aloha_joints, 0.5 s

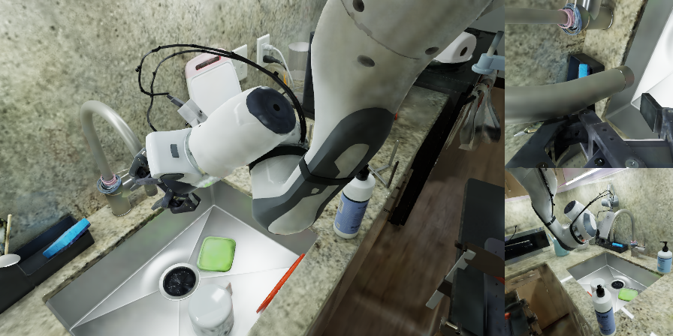R joints 20 49 -18 -107 -28 204 -56, 757 129 357, 71 12 -69, -68 -11 -72, 50. Camera 369 401 795, 37 -66 -65, -87 -49 0
[0.358, 0.849, -0.321, -1.874, -0.488, 3.566, -0.983, 0.57]

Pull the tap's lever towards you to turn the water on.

[0.377, 0.851, -0.341, -1.879, -0.472, 3.590, -0.992, 0.57]
